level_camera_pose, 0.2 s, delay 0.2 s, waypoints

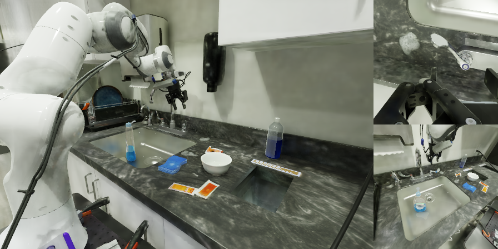R -41 203 1063, 26 96 1, -80 21 56, 65. Camera 375, 0 27 96, 100 1 0
R490551516526596501420521556065

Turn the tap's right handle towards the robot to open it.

R490550512527596498421523557088
